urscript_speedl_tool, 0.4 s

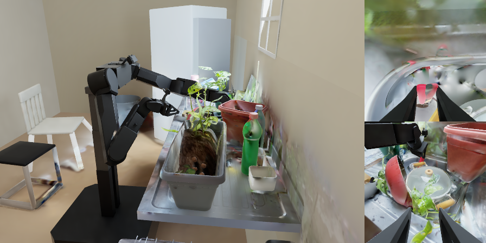R -36 456 1418, 85 36 39, 42 1 -91, 39. L 337 581 1612, 47 88 -8, -13 -2 -99, 27. Camera 608, 0 34 94, 100 0 0

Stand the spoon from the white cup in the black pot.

speedl(in_tool([0.000, 0.000, 0.000, 0.00, 0.00, 0.00]), a=5) # right
rq_move(155) # right
speedl(in_tool([-0.011, -0.009, 0.023, 0.00, 0.00, 0.00]), a=5) # left
rq_move(186) # left
